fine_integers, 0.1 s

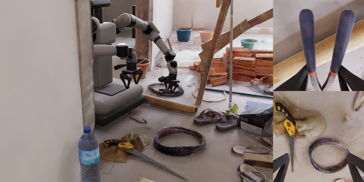R 356 -175 332, -1 1 -100, 0 100 1, 89. L 351 313 144, -10 -10 -99, -91 41 5, 45. Camera 1239 -1474 866, -52 79 -34, 84 55 0
35638,-17491,33184,-73,-31340,-198,8924,35076,31266,14434,16325,-25137,446,4472

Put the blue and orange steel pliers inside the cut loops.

35640,-17293,33382,-73,-31340,-198,8924,32073,40451,10249,20974,-21261,360,0
